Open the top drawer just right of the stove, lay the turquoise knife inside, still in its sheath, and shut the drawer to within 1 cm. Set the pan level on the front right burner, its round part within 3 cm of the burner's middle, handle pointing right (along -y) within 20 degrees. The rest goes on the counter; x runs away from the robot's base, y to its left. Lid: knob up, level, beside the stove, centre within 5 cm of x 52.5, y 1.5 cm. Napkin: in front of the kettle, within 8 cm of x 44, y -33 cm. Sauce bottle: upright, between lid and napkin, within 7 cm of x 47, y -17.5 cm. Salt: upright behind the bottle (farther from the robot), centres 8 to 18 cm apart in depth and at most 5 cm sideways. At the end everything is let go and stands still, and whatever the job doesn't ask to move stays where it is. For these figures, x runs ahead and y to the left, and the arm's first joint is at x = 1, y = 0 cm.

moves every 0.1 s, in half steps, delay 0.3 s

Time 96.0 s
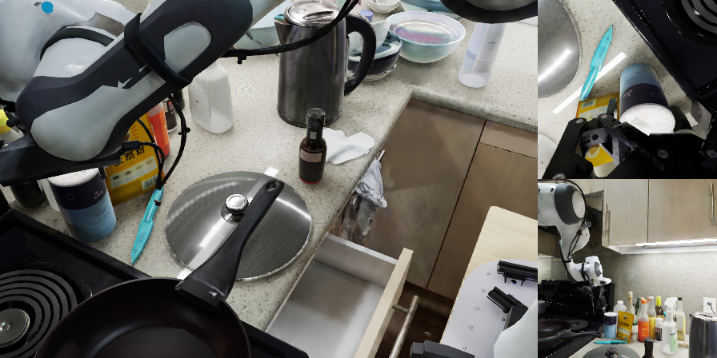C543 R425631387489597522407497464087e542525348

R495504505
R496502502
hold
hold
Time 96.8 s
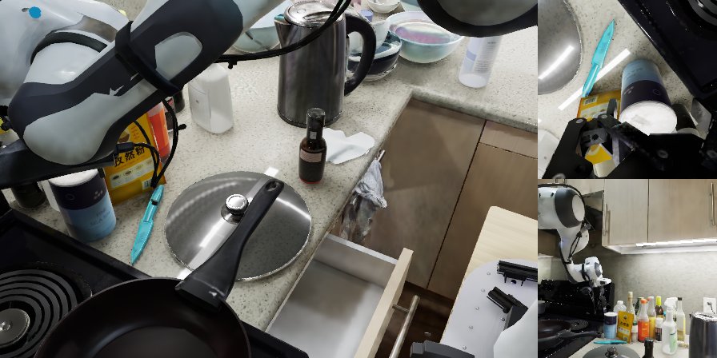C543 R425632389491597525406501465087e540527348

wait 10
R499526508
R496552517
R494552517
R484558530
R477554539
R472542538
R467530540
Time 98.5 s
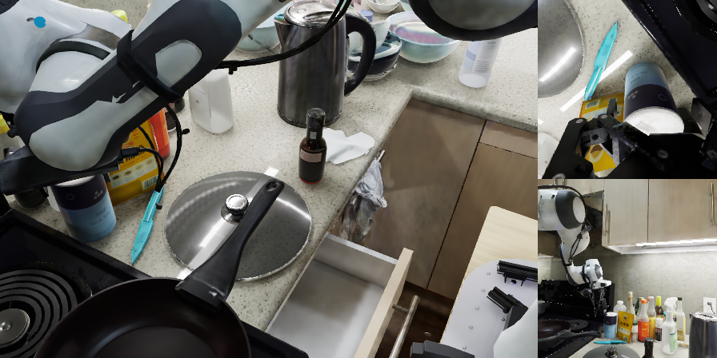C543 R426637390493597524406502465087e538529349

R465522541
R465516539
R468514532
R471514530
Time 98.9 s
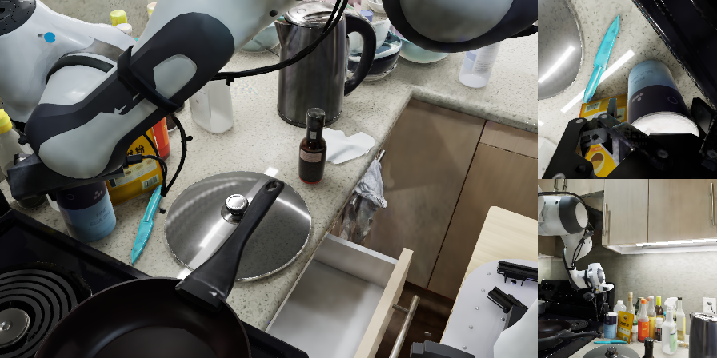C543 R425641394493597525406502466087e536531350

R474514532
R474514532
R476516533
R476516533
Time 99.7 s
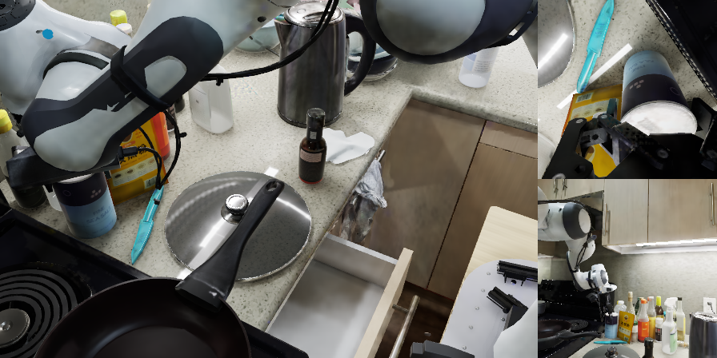C543 R422642400492596526406501465087e534535352

R487512512
R487512512
R489512509
R491508505
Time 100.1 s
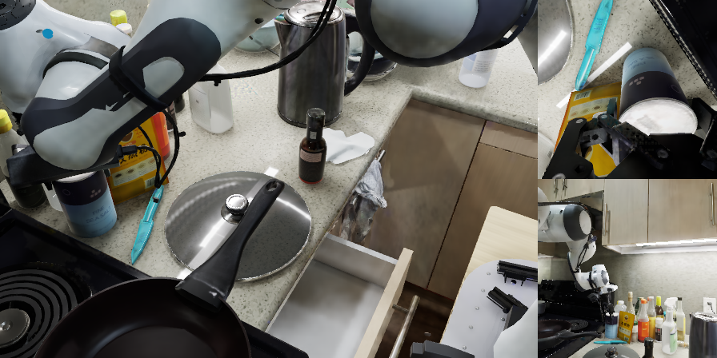C543 R421642401492596525406501465087e534536353

R492504501
R494500497498500500460
R498496496498500500460
R500496496500500500460
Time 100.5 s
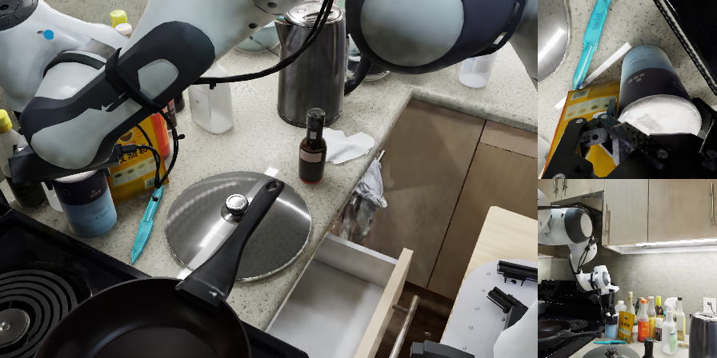C543 R420644402492597525406501465087e533537354

R500496496500500500460
R500496496500500500460
R500496496
R500496496
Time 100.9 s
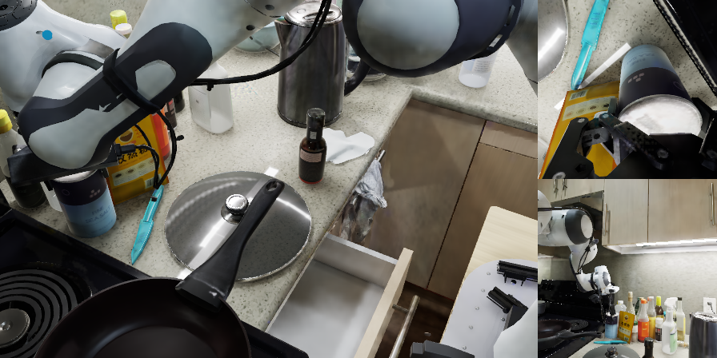C543 R420644402492597524406501465085e532538354

R500496496
R500496496
R500496496
R500496496
R500496498
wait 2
R500496502
R500496502
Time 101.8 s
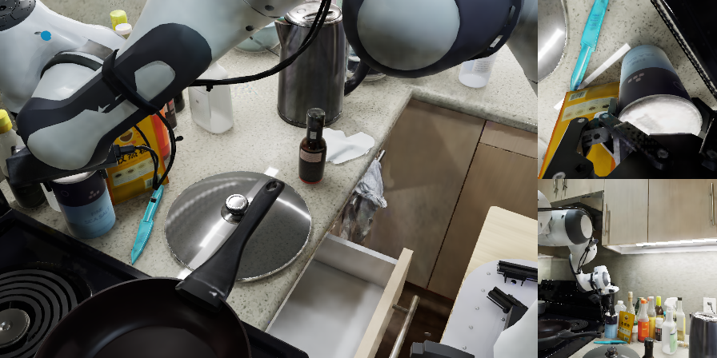C543 R420644402492597524406501465085e532538353

R500496502
R506466497
R511438493
R540420479
R570408467
R598424464
R623442465500498500490
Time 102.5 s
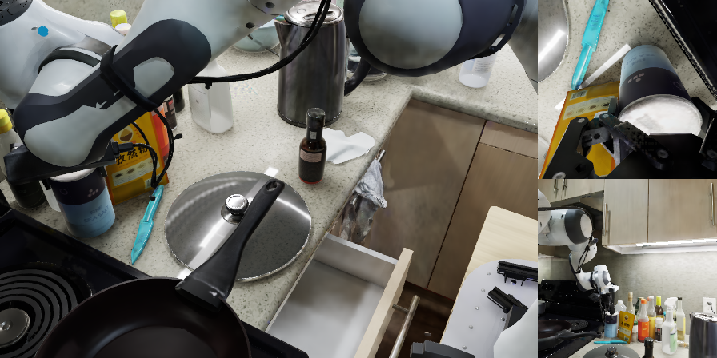C543 R420640401492597524406501465085e534535353

R633460469500496500490
R606476481
R592484513502486504490
R582486542502476504490
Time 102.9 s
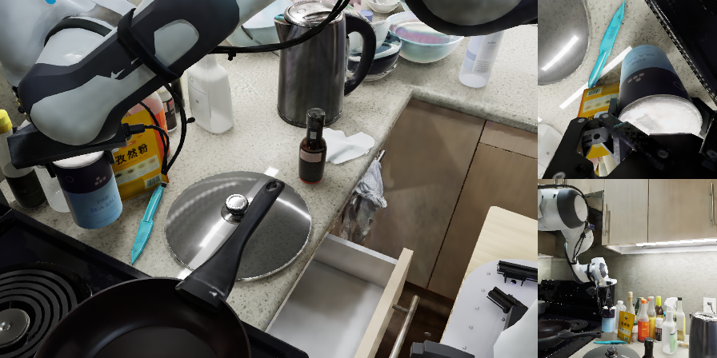C543 R430631396493597523407502465085e542526350

R579488565502468504490
R582490578500466504490
R584492578501464506490
R584492574501462506490
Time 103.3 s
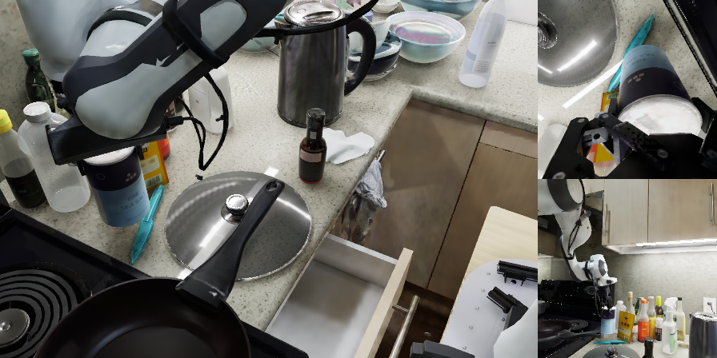C543 R441630399492597523410502457085e550519349

R564492548503472506490
R562492543503472506490
R562492543503468506490
R569492552501464506490
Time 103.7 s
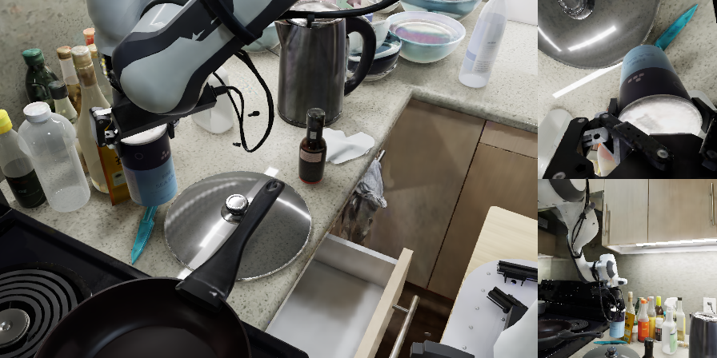C543 R451631412488597520418502443085e555516352

R560490543501472506490
R562490547503472506490
R564490546503470508490
R569492552503466508490
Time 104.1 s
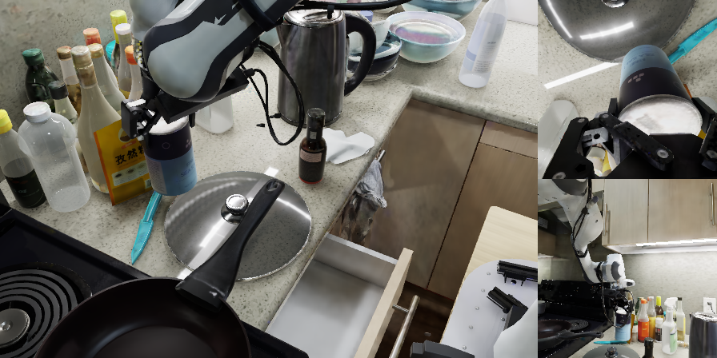C543 R459632420486597517427501432085e559515354

R557490539503474506490
R560490545505472505490
R560490547505470505490
R565492552503466508490
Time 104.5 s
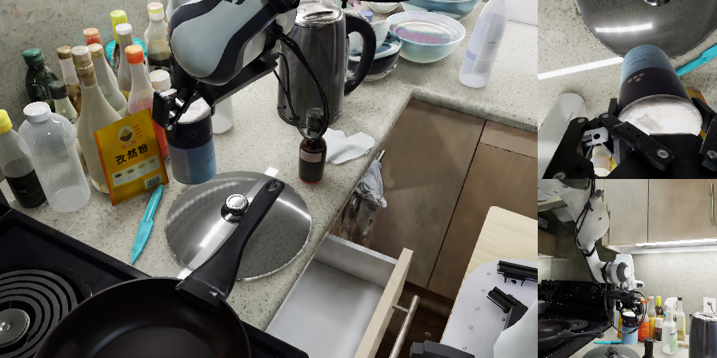C543 R468633428483598514437500422085e562514357

R556490543505474507490
R559490549505474505490
R561490551505472505490
R567492554505466505490
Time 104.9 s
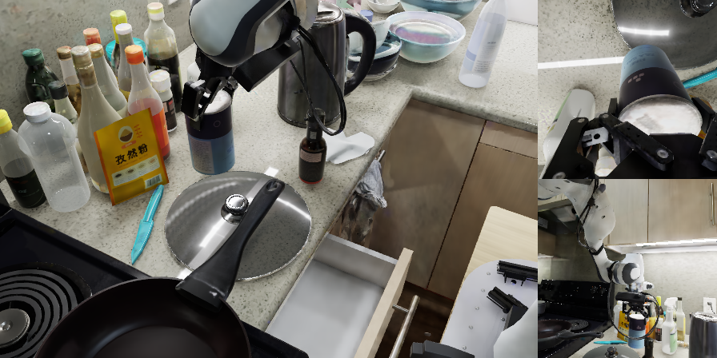C543 R476633435480597511449499414085e565514359

R556492541504474503490
R556504541504476503490
R547512536502478502490
R542518533502478502490
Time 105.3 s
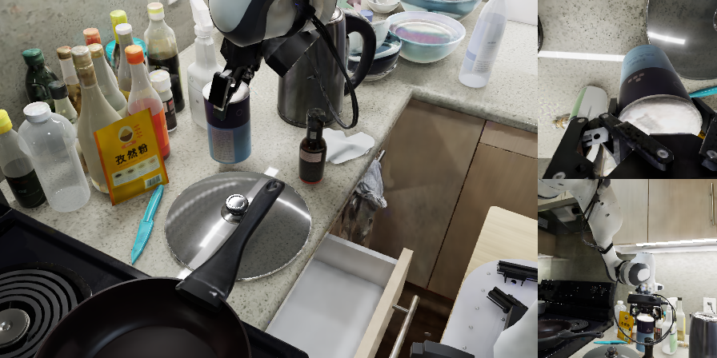C543 R484634444478597508462499407085e567514362

R536520530502482502490
R523524523502488502490
R512526515502494504490
R501524510
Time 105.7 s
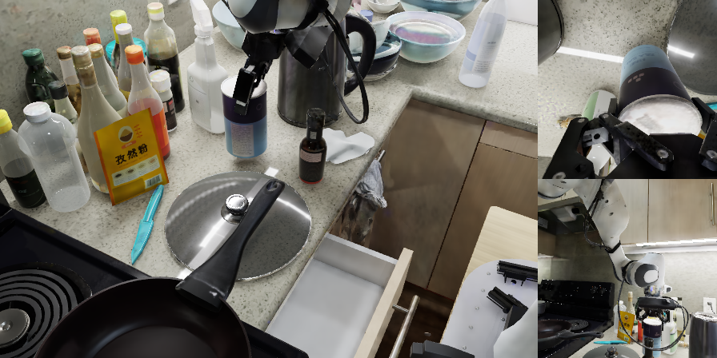C543 R491636448477597506472500404085e569514365

R497522510
R498520512504500503490
R500518516506500503490
R500516518506500503490
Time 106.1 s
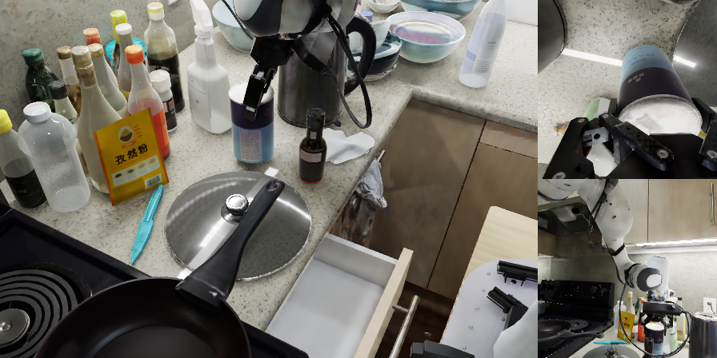C543 R492640448477597504475498403085e568515367

R500514518506500503490e504508518
R500510516506500503490e508504515
R500504516506500503490
R504500518506500503490
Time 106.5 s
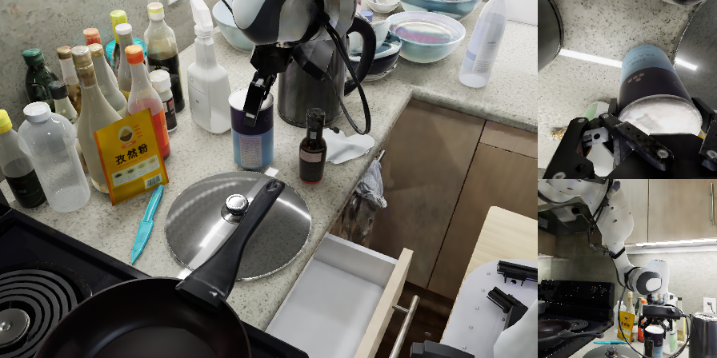C543 R492643448477597504475498403085e567516368

R504498518506502501490
R504498518506500501490
R504498518508500501490
R504498514506500501490
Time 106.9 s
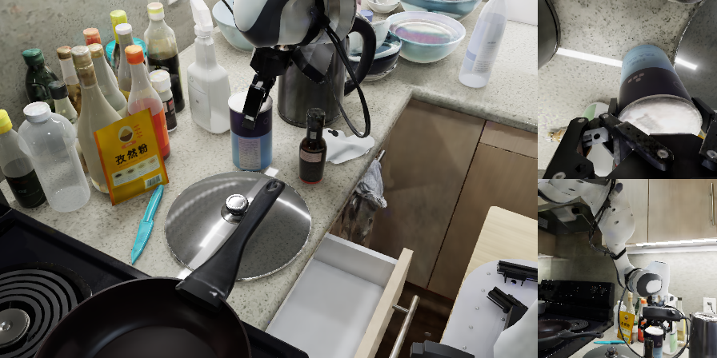C543 R492644448476597503475497403085e568517369

R503500508
hold
hold
hold
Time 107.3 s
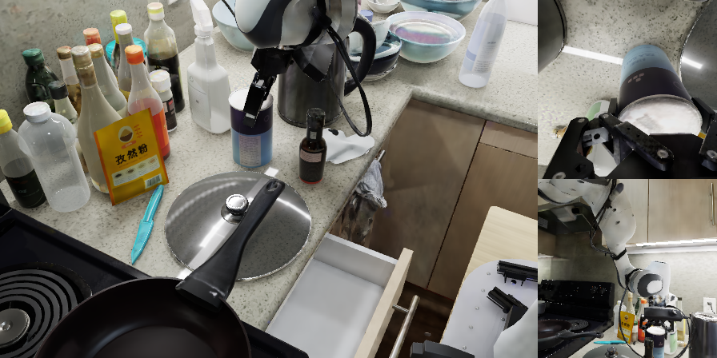C543 R492644451475597506475500403085e568517370

hold
R504500498
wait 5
R500496500500502500514
R500496498
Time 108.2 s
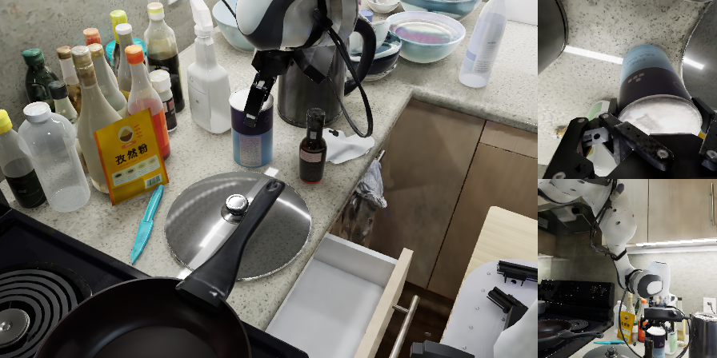C543 R492644451475597506475500403085e568517370

hold
hold
R503506496
R505514493
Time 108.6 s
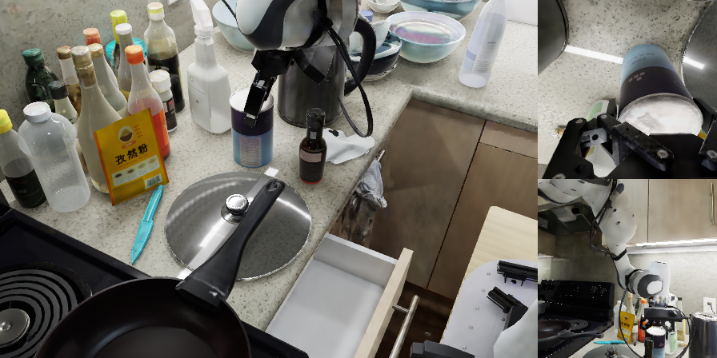C543 R492643451475597507475501403088e568517370

R505516493
R503514496
R502510498
R500508500
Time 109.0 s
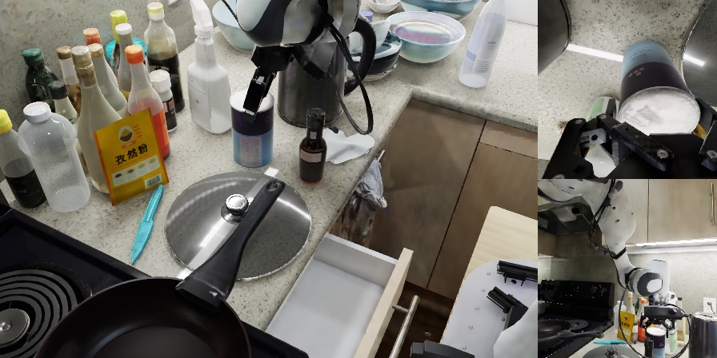C543 R492642451475596507475501403088e569516369

R498460500
R498414500
R484400488503486496500
R475398475507476493500
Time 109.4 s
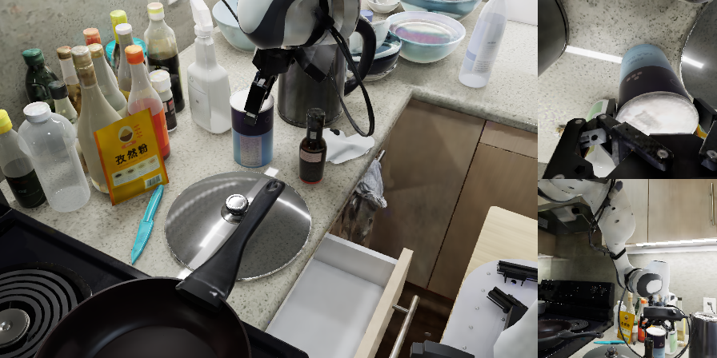C543 R492643450475597507474500403088e569516368

R463434458511464491500
R451472448513456490500
R445502444513450488500
R444516442513446488500
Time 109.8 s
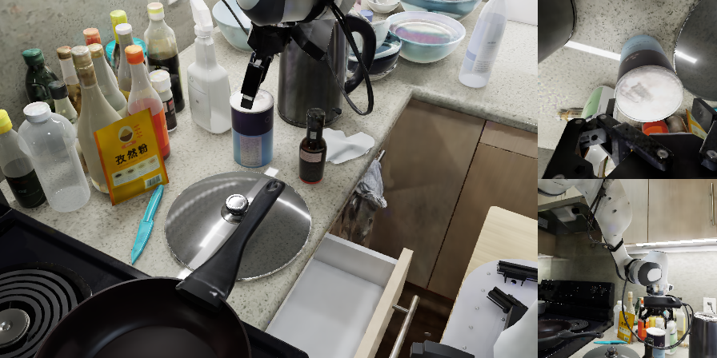C543 R489630448477597508483504402088e571513364

R445520446515444488500
R445522448515444488500
R444522453517444488500
R440522453517444490500
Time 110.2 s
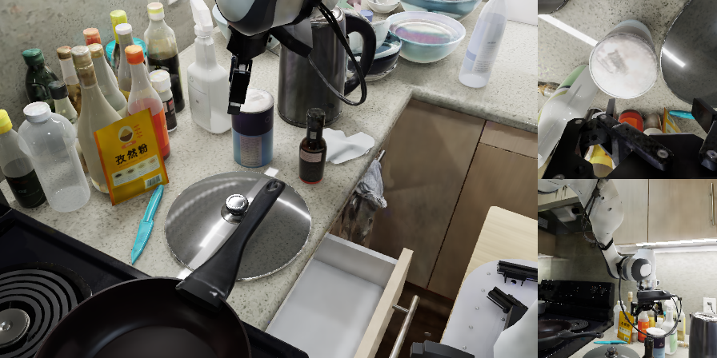C543 R481631439481598509507510401088e569513362

R436522456517444490500
R432520456515444490500
R430520458515444490500
R429520461515444492500
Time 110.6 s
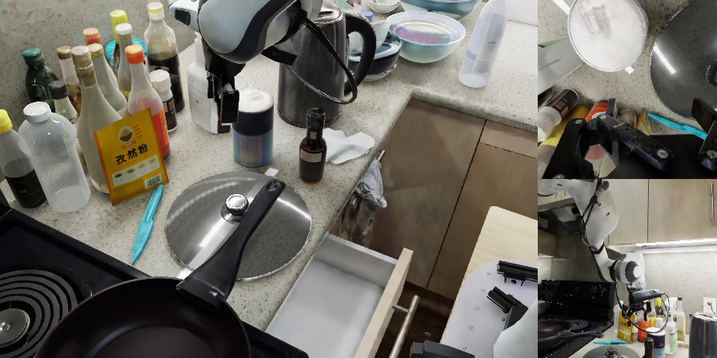C543 R475634431486598512533516407088e566514361

R429520461515444492500
R426520459515444492500
R426520459515444490500
R424520457515444490500
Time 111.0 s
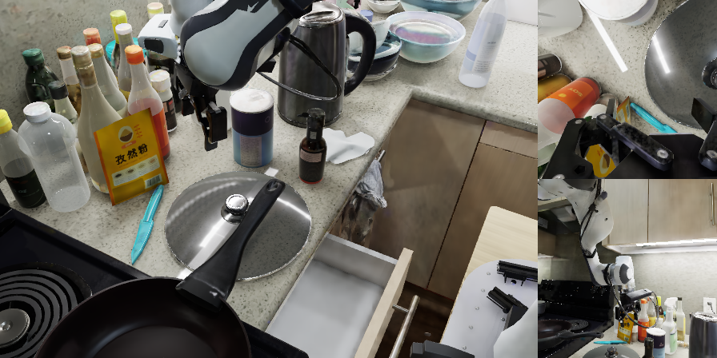C543 R467637423488598516557520420088e562515360

R424520459515444490500
R426522459515444490500
R431526462515444490500
R433530466515444488500
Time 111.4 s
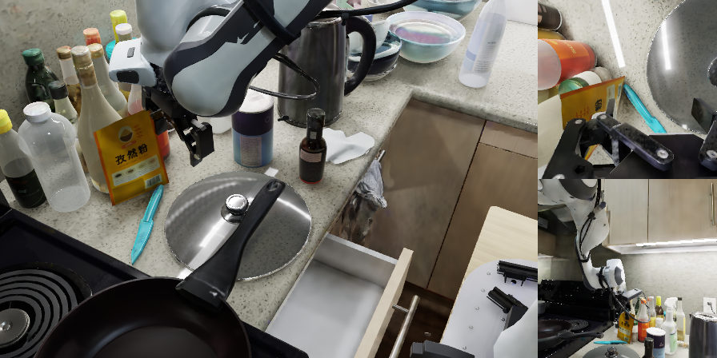C543 R458640415489597521576522439088e558517360

R443538477513446488500
R450542488511452491500
R459540497509458493500
R466536504507466495460
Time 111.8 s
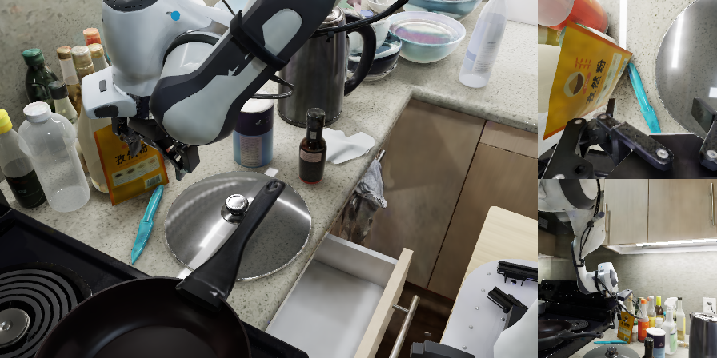C543 R451643409489596525591520463088e553520360

R471532508506472497460
R473526509506476497460
R475522509506478499460
R475520509506480499464
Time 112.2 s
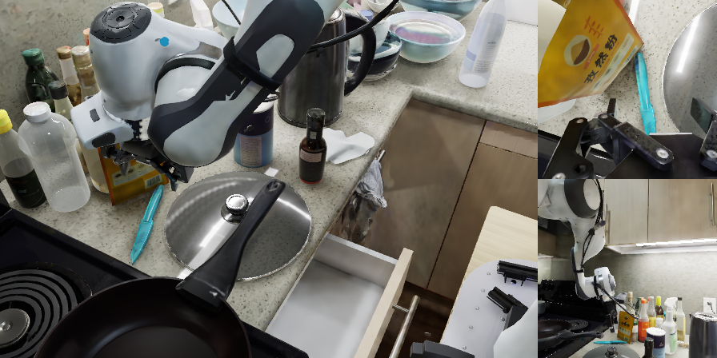C543 R448649407489596527596517479077e549523361

R477520509504480500473
R477518509504482500482
R479514509504486500492
R481508508502490500500
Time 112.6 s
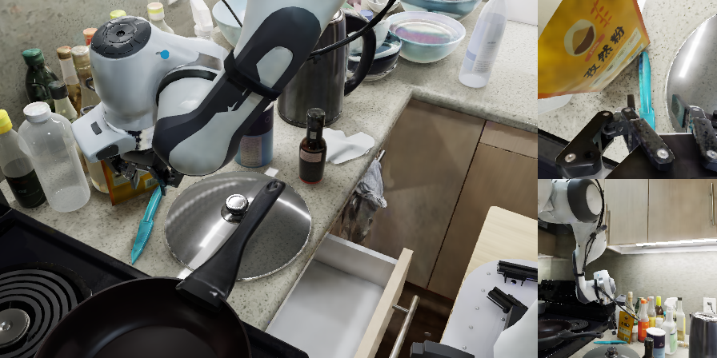C543 R448652408489595528598516487039e548525362

R481504508502492502500
R481500508502492502500
R483500506502494502500
R483500506502494502500
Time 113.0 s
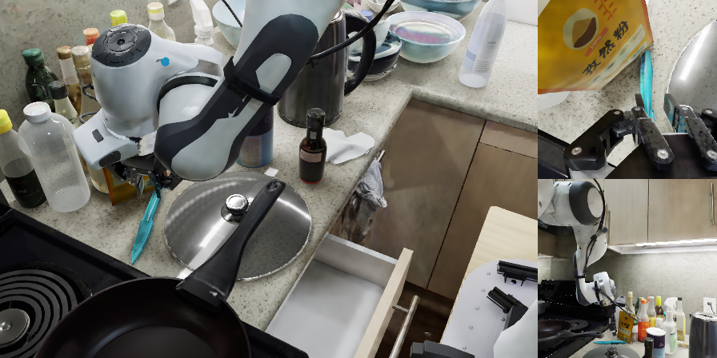C543 R447654408489595529598515490031e547526363

R485502506
R488502503
R494502503
hold
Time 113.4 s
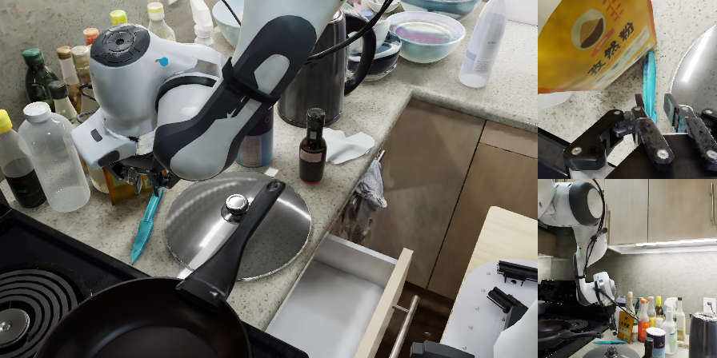C543 R446654408487595529598516492031e546527363

hold
hold
hold
R502520498
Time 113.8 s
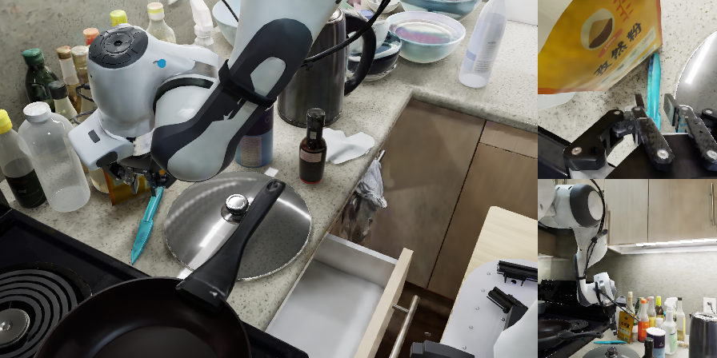C543 R445654409487595529598516493031e545528363

R502538498
R502550498
R502550498
R500544498
R498534500
R496526500500506502500
R496522500500506502500
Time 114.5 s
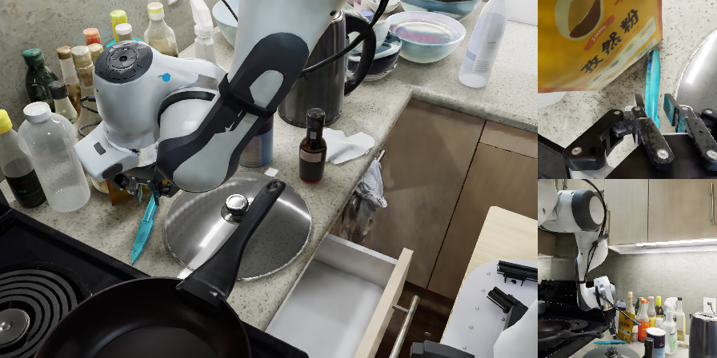C543 R446661408487595528599515495031e543530364

R496514502500506502500
R496516502
R496516502
R498514500
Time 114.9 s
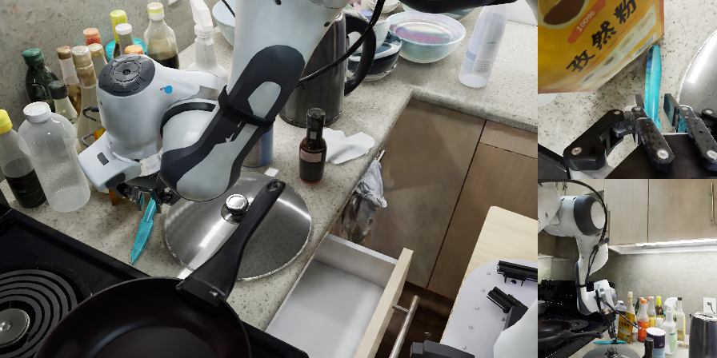C543 R445665408487595528599515494031e541533364

R498512500
R498510500
R498508500
R498508500
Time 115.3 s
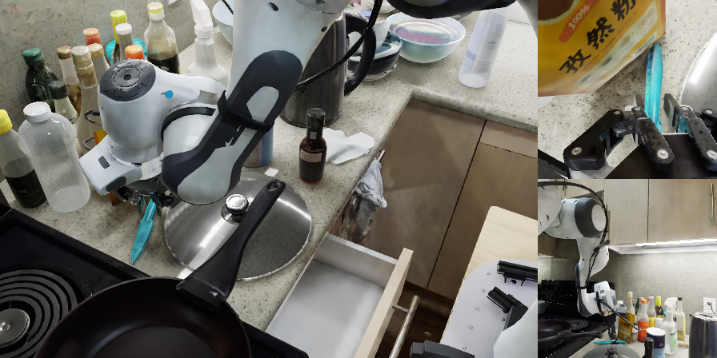C543 R445667409487595528599515494031e541534365

R500508500
R500508498
R500508498502504502469
R500508498502504502469
R500508498500504502471
R502508498500504500481
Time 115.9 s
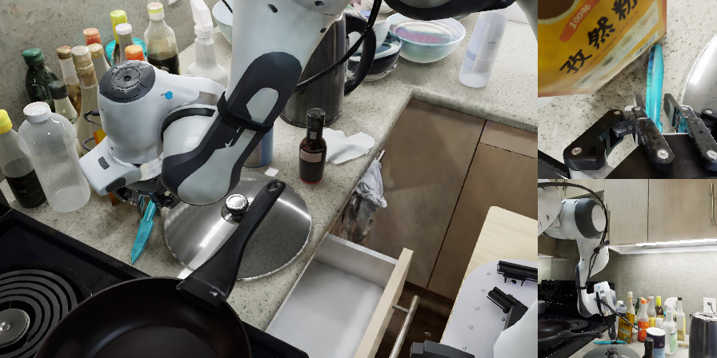C543 R445667409487595529599515494029e540534365

R502508498498502500482
R502508498500500500482
R502508498
R502508498
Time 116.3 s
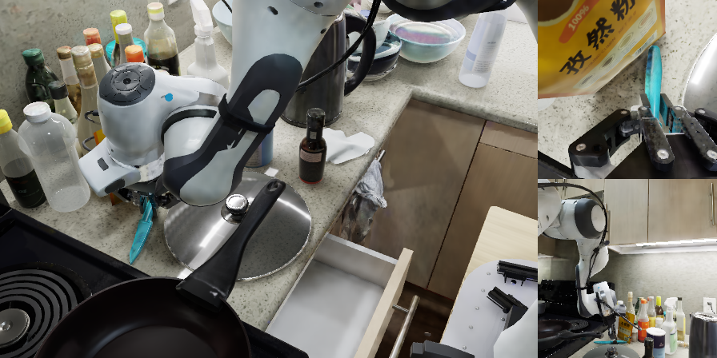C543 R445667409487595530598516492019e540534365

R502508498
R502508498
R504508498
R504508498
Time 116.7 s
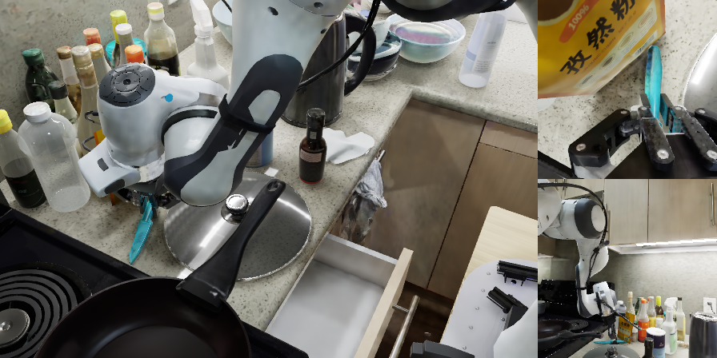C543 R445667409487594530598516493019e541533364

R504508498
R504508498
R504508498
R504508498
R504508498
R504508498
R514462498
R524416499
R550376500496504499490
R576344499494508497490
R578368494493504495490
R605374489491506493490
R627386482489510491490
R647386480485512492490
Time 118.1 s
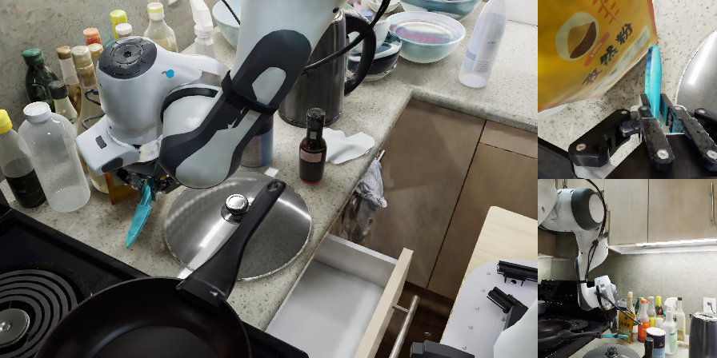C543 R447653411486595529598518488019e547527363

R621408481489508493490
R627404480489508493490
R622418473489508493490
R625424468489508493490
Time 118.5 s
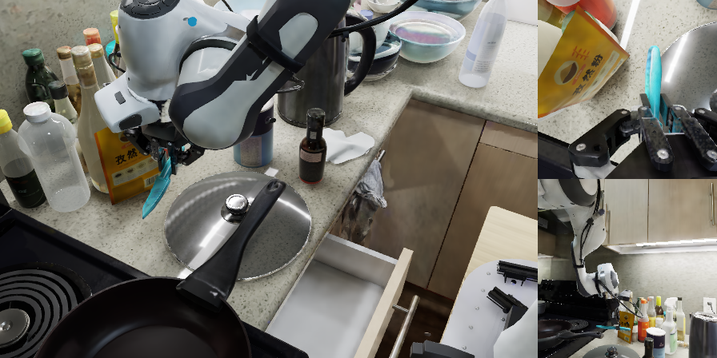C543 R460640412489596525597516480019e559516358

R625426466489508493490
R601442467491504493490
R602448461491504493490
R603456455491504495490
